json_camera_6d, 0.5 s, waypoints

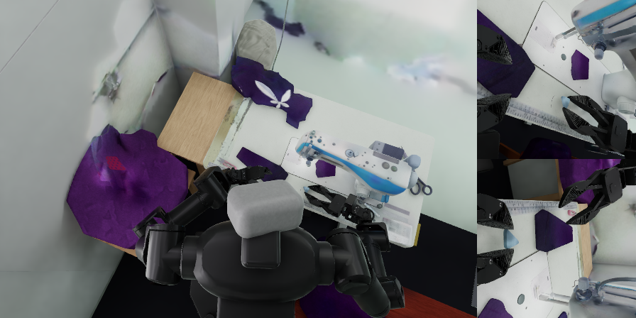R 307 140 1351, -77 -40 50, 58 -76 29, 28. L 141 89 1338, 75 9 65, 7 97 -21, 42. Camera 1345, 2 -34 -94
{"right": {"position": [0.307, 0.140, 1.351], "rotation": [-0.263, -0.519, -0.814, 0.585, -0.756, 0.293], "gripper": 0.028}, "left": {"position": [0.141, 0.089, 1.338], "rotation": [0.655, -0.205, -0.727, 0.071, 0.975, -0.211], "gripper": 0.042}}

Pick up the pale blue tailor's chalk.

{"right": {"position": [0.291, 0.144, 1.375], "rotation": [-0.286, -0.488, -0.825, 0.503, -0.809, 0.304], "gripper": 0.000}, "left": {"position": [0.220, 0.145, 1.332], "rotation": [0.357, -0.440, -0.824, 0.398, 0.870, -0.292], "gripper": 0.047}}
